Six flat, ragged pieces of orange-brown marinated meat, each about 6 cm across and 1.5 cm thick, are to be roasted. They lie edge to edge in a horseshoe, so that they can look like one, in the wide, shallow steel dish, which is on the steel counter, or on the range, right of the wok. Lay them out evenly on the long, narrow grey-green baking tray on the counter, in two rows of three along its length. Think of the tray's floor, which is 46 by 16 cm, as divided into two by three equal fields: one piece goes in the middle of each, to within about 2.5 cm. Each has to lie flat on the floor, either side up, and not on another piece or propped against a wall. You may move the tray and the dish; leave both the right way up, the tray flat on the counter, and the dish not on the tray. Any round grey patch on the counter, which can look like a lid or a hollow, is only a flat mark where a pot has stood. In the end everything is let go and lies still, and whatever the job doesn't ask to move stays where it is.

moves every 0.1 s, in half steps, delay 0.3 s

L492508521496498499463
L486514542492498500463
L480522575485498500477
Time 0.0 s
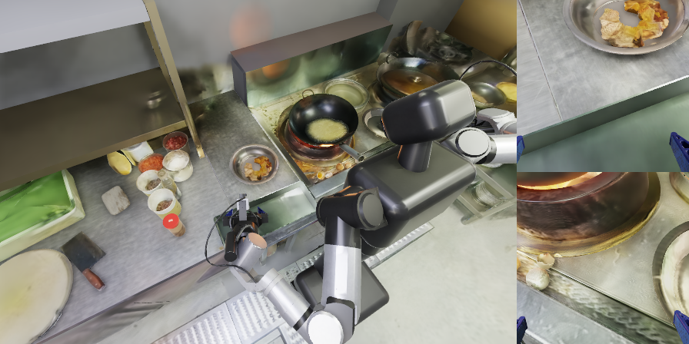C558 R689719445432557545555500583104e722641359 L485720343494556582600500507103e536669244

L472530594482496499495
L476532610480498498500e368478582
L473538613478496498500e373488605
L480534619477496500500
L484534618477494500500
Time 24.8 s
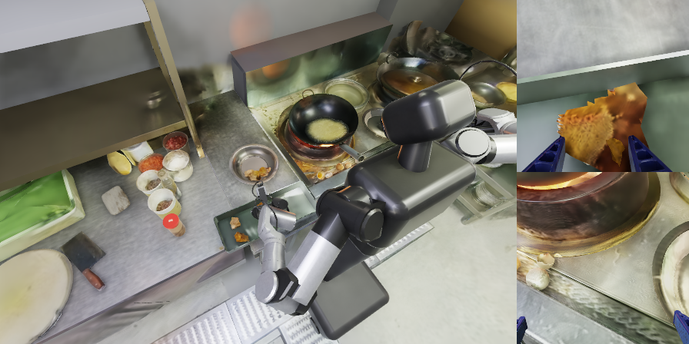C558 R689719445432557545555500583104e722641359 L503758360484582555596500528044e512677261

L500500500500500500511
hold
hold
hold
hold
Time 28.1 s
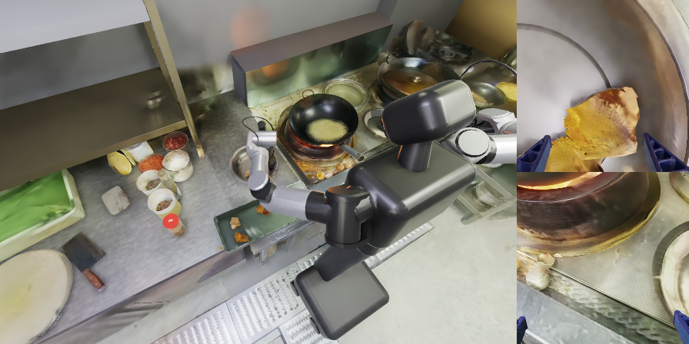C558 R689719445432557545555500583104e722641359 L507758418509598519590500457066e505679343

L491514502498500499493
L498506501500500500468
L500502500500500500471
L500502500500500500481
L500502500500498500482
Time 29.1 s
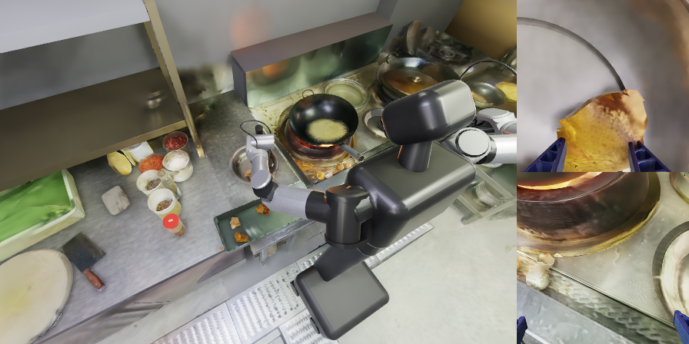C558 R689719445432557545555500583104e722641359 L505764419509598519591500457043e507681344

L499476498
L501450498
L507412496502488499490
L515388490502478499490
L541412454502474501490
L567444422499472502490
L580478396498474501490
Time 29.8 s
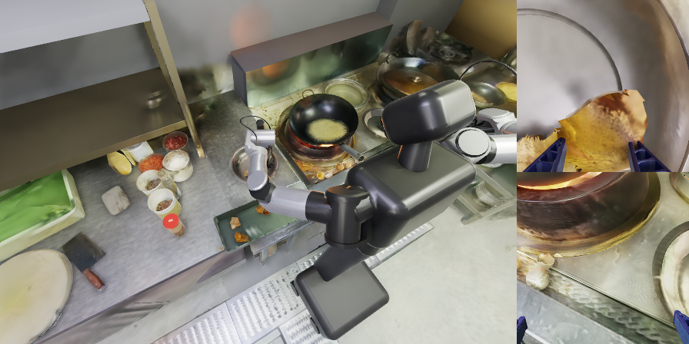C558 R689719445432557545555500583104e722641359 L505752416508598518593499465043e503678340

L580490398502476501490
L581498395500476500490
L581498395500474500490
L578500396500474500490
L580504392498476499490
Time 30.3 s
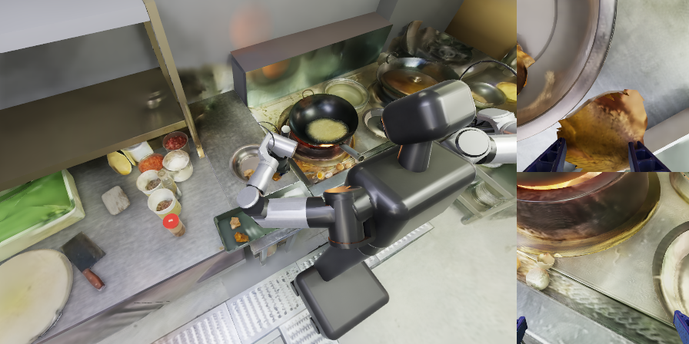C558 R689719445432557545555500583104e722641359 L522743394501598519600500493043e496678325

L575514399498476499490e502510473
L574524405501476498490e506514481
L553526426500484500490
L544526444498490499490
L522514473498494499490e502504501
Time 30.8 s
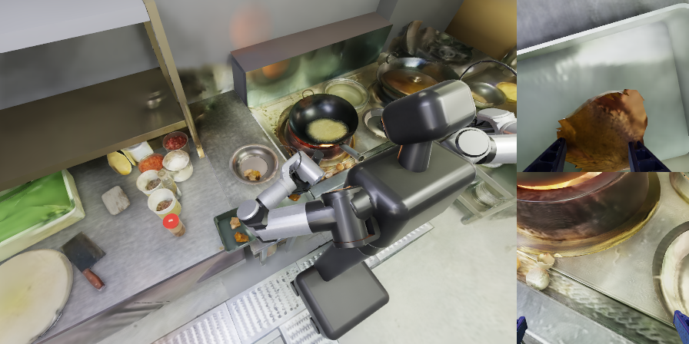C558 R689719445432557545555500583104e722641359 L541745367496598518598500520043e496683315

L509504490e494490505
L496496505
L499498504
L499498504
L501498504
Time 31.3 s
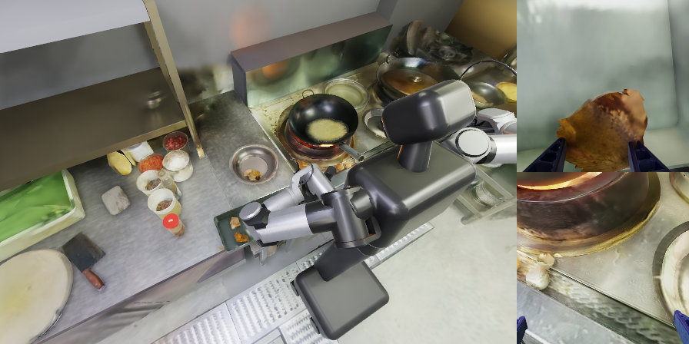C558 R689719445432557545555500583104e722641359 L548749357495599516596500527043e498686313

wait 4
L499530498
L497560497
L500570487
L499564489
L502538492498500499514e499500496
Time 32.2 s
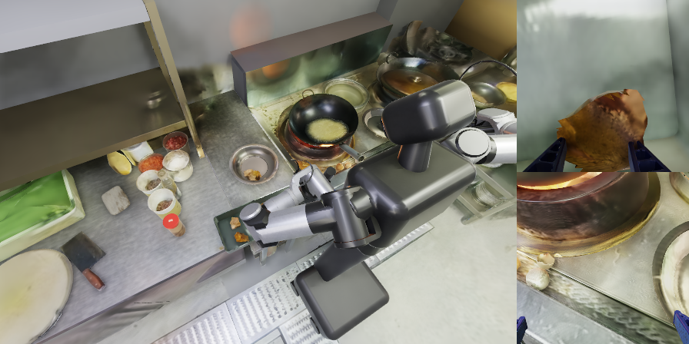C558 R689719445432557545555500583104e722641359 L548753359495598518596500527043e498687313

L502514494498500499514e494492505
L500502500500500500511
hold
hold
hold
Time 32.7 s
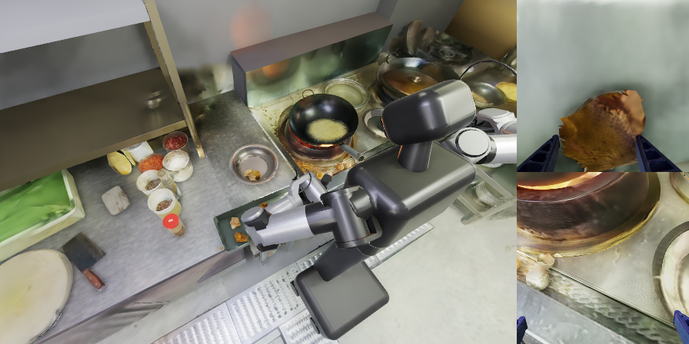C558 R689719445432557545555500583104e722641359 L548763358495598517596500527055e499688310

L499474498
L498448499
L491414518502478501500
L479396527504456501500
L455422562506446500515e485462545
L436456583504442501515e482456541
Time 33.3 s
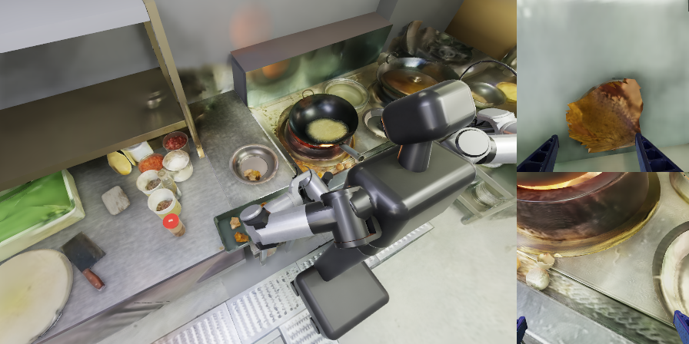C558 R689719445432557545555500583104e722641359 L547756357494599515595501531055e497686312

L413482597503436503509
L412494601503438503500
L410498601501436502500
L410498601502436501500e506474556
L411506599500438500500e509470561
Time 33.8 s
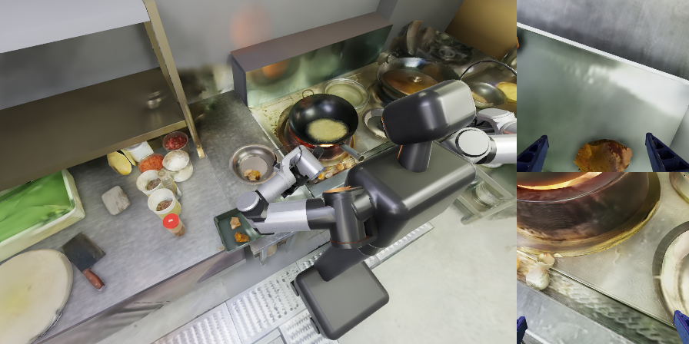C558 R689719445432557545555500583104e722641359 L532742374486598512567500574070e495679323

L409510596499438502500
L422528588499438502500
L426542581499440502500
L446546557499454502500
L460542538499464502500
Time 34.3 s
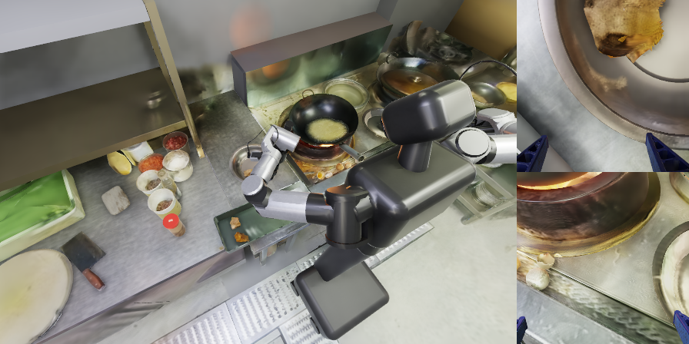C558 R689719445432557545555500583104e722641359 L510744400480598504516500599070e499676337

L482524520498482499500e519492528
L494506505e504490509
hold
hold
hold
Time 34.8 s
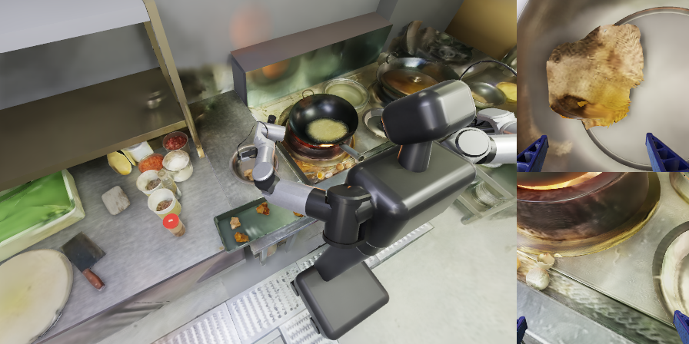C558 R689719445432557545555500583104e722641359 L499753411480598497485500599070e508676349

hold
L488512497500504500500
L477526493500510500500
L476538489500508500500
L484542491
L491538502500502500492
L499532512498500499492
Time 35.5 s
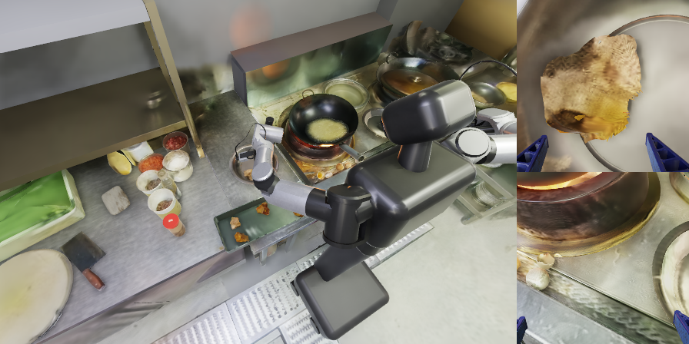C558 R689719445432557545555500583104e722641359 L497756411480598498490500599070e508676349

L499520512498500501489
L498512508499500502493
L498506501500500500468
L500502500500500500471
L502502501500500500482
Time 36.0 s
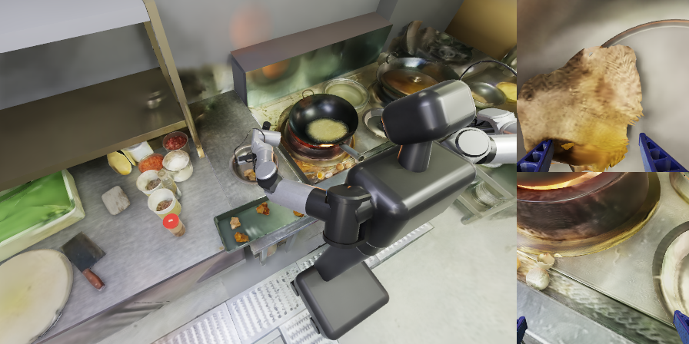C558 R689719445432557545555500583104e722641359 L495764412479598498491500600059e511678351

L502502501500500500482
L502502501500500500482
hold
L502476501
L500452500
L500416494502518499490
L506394485501532498490
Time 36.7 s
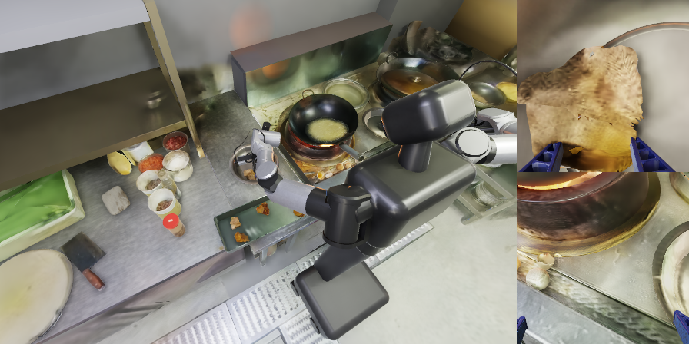C558 R689719445432557545555500583104e722641359 L495764412479598498490500600048e510678350

L516414444500544500490
L528442410502552499490
L535478379499552498490
L539494376499550498490
L539502374499548498490
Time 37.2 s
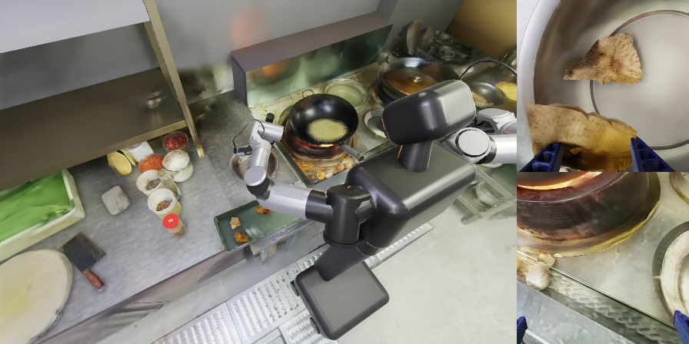C558 R689719445432557545555500583104e722641359 L497744404480598503515500599047e499671339

L537500373500546500490
L539504374500546500490
L539508374498548499490
L535518379496546499490
L534526385497542497490
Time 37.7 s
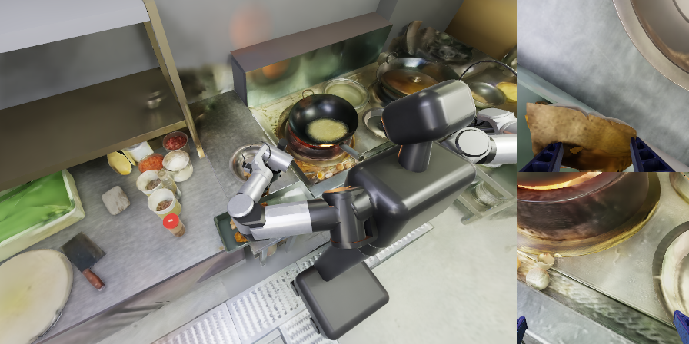C558 R689719445432557545555500583104e722641359 L505742373484598511555500583047e488663309

L526530410497532497490
L520530433496524499490
L510516465498512499490
L505504485
Le502506494
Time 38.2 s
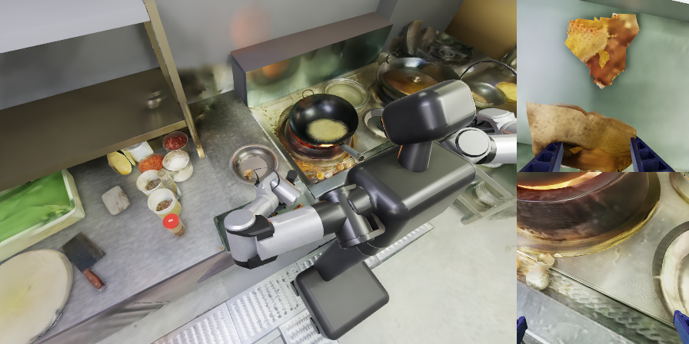C558 R689719445432557545555500583104e722641359 L513748347490598515581499558047e488648289

Le502508494
hold
hold
hold
hold
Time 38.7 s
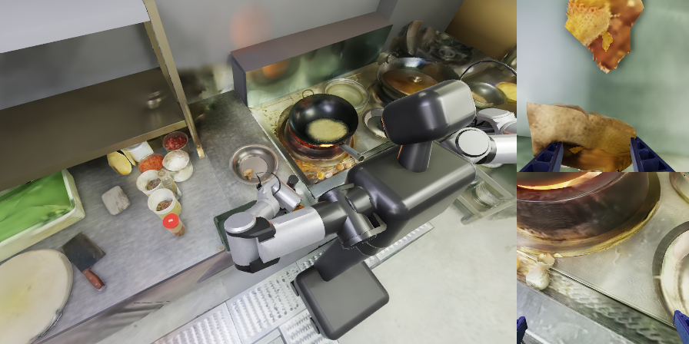C558 R689719445432557545555500583104e722641359 L514749344491599514583500556047e489647287

hold
hold
hold
hold
L502518501
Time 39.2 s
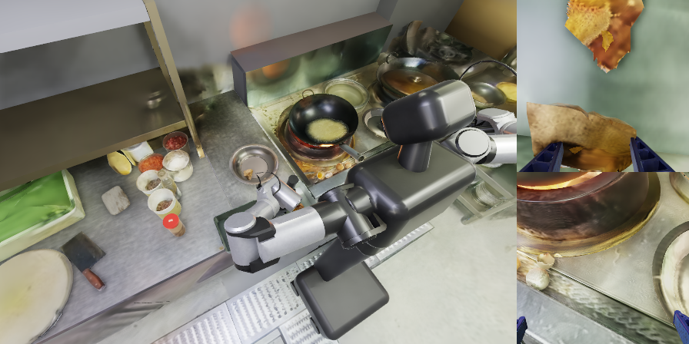C558 R689719445432557545555500583104e722641359 L514749344491599514583500556047e489648287

L504534501
L503550497
L502558499
L501550496
L499540498
L496522499499500502514
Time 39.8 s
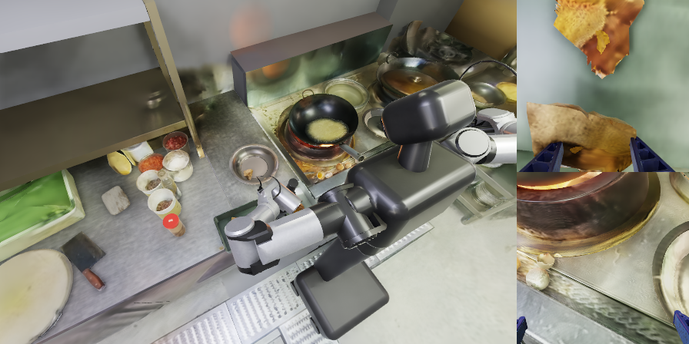C558 R689719445432557545555500583104e722641359 L515756344491598515583499555047e489655287

L499508498500500500514
L498502499500500500511
hold
hold
hold
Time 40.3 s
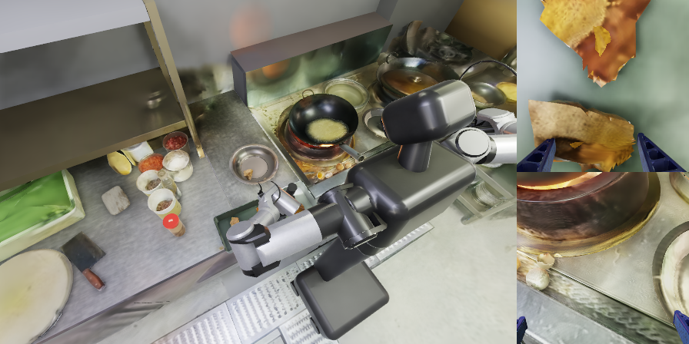C558 R689719445432557545555500583104e722641359 L515763344491599515583500555059e490661287

hold
L500476500
L499452502
L493418517505510504500
L488396528507520504500
L470420568509530505512
L453452605511532505512
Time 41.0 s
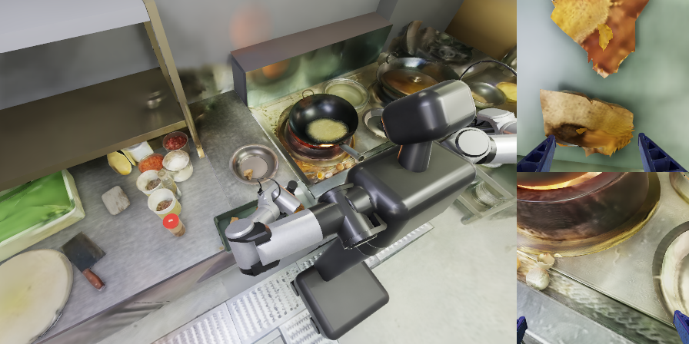C558 R689719445432557545555500583104e722641359 L514756344491599514584500555060e489657288

L442478620513528506506
L439492622512526503500e494570540
L442498619510524503500e499574548
L440496620510524503500
L440502618510526501500
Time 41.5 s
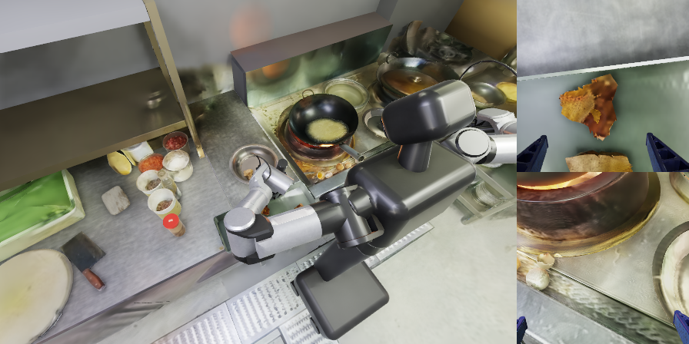C558 R689719445432557545555500583104e722641359 L505742365493597524596500530071e488651294

L440512618510524501500
L446530607510524501500
L450542598510524501500
L461544568506516500500e524546559
L471538548504510499500e522536546
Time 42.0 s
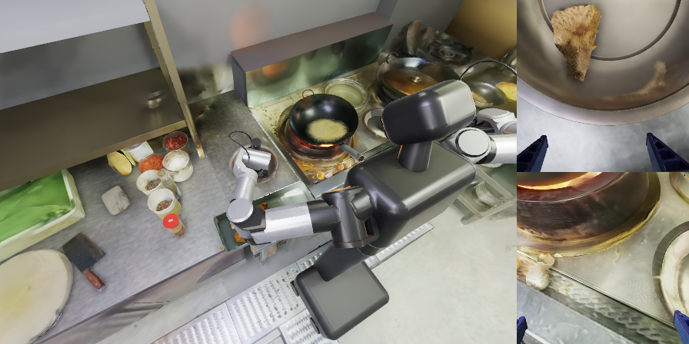C558 R689719445432557545555500583104e722641359 L491745395499594533600500503071e489666310

L485520523
L493504508
hold
hold
hold
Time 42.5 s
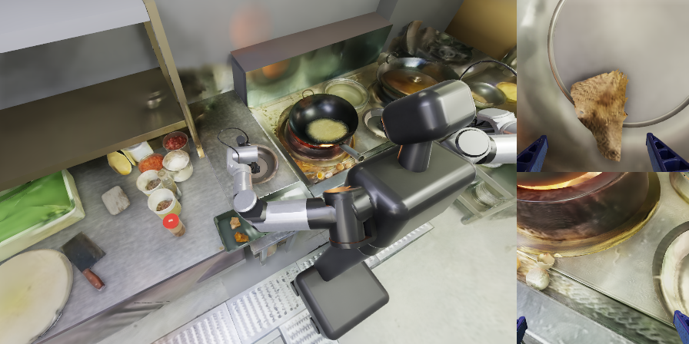C558 R689719445432557545555500583104e722641359 L484753408503593537600500491071e493675322

hold
L501518511
L501538523500502500500
L501548519
L498548514
L499534504500500500493
L502520499500500500493
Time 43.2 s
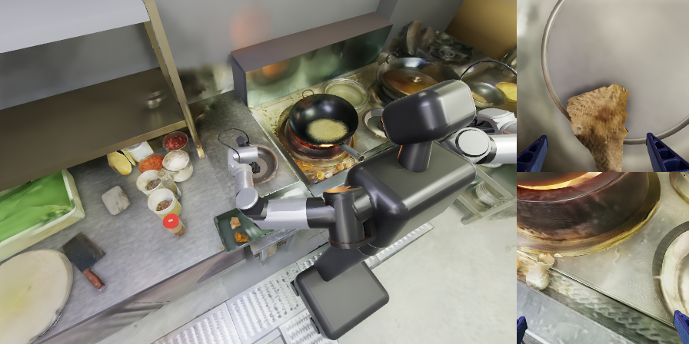C558 R689719445432557545555500583104e722641359 L485758412504593538599500490071e495677325

L501510498500500500491
L503508497498500499494
L499506498498500501467
L499504498500500500469
L499502498500500500481
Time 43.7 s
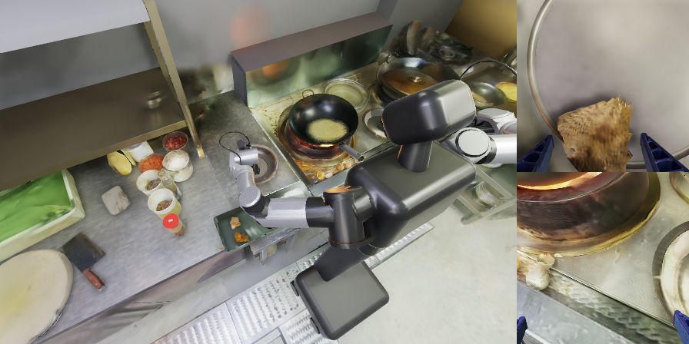C558 R689719445432557545555500583104e722641359 L486764413504592538599500490061e497680327

L499502498500500500481
L499502498500500500481
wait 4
L501474498
L501448498
L513408498500498500490
L527382493
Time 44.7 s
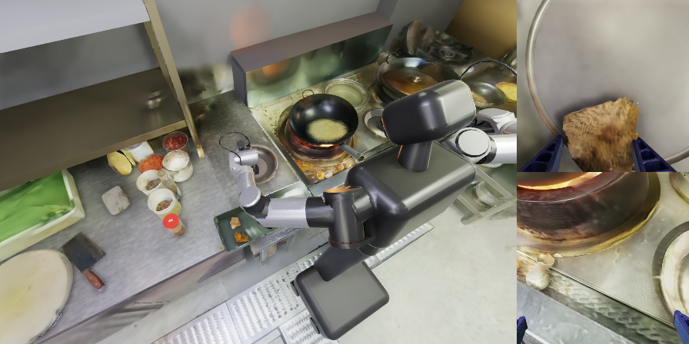C558 R689719445432557545555500583104e722641359 L486764412504593537599500489049e497680327

L565408471501500502490
L599446448
L621484427498502499490
L619492427e500516452
L622500425498502499490e507528462
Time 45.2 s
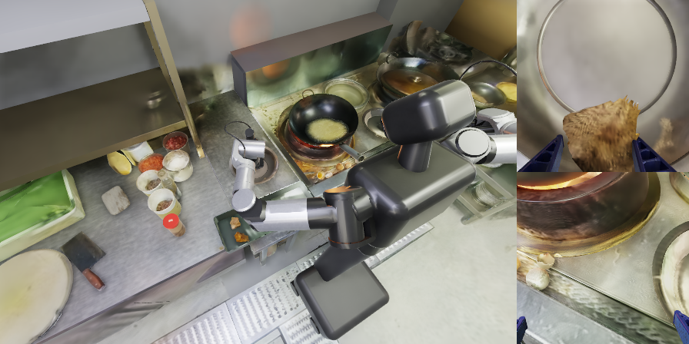C558 R689719445432557545555500583104e722641359 L494744407502593536600500493049e491672319

L623502428499500498490
L616512432
L612524431498500499490
L589530447
L566528461e527548493
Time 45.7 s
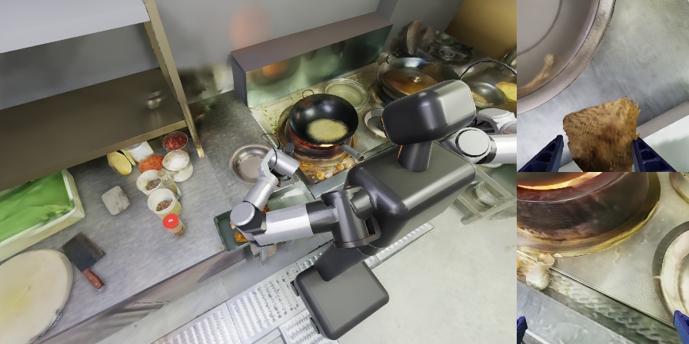C558 R689719445432557545555500583104e722641359 L523743388501594535600500496049e492675309

L531516480e517530492
L514504494
L499498504
hold
hold
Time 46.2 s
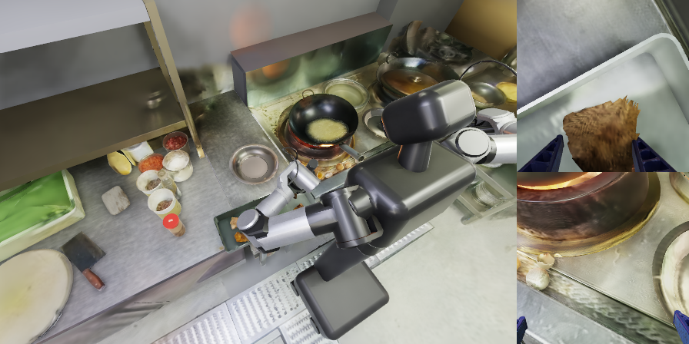C558 R689719445432557545555500583104e722641359 L539749377502594534600500495049e496685307

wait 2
L501516502
L501534502
L503552497
L501560496
L502552494
L502542494
L502524499500500500514
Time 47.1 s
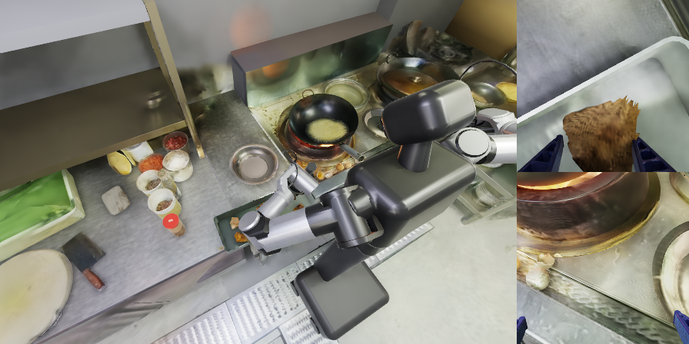C558 R689719445432557545555500583104e722641359 L539756379502594535600500495049e498687306

L501510496498500499514
L501502496500500500511
Le506508495
hold
hold
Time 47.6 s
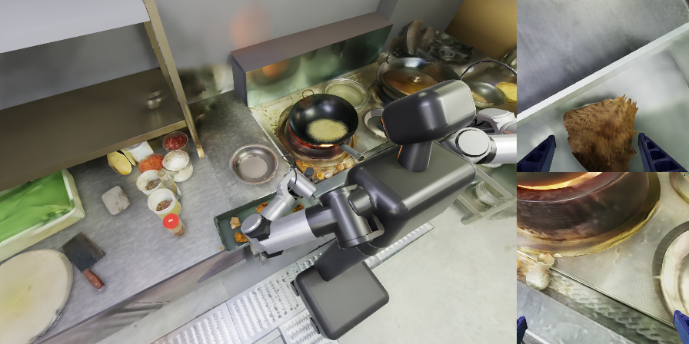C558 R689719445432557545555500583104e722641359 L539763378502594534600500496060e500690305

hold
hold
L500476500
L500454500
L494426500500498500500
L486410490
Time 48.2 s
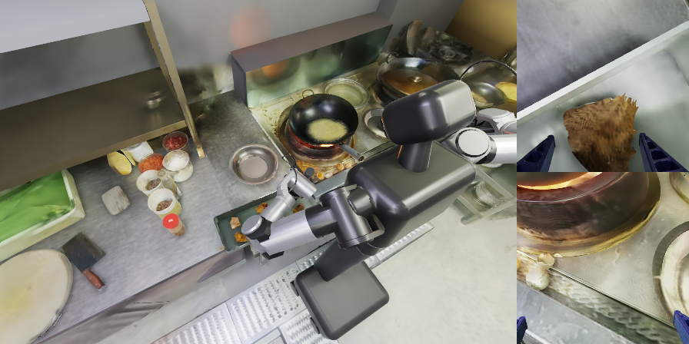C558 R689719445432557545555500583104e722641359 L539762378502594534600500496061e500689304

L461418468498492501500
L439434445491484502500e470438452
L424452424487480500500e474426426
L418460418487478500500
L418466418487480500500
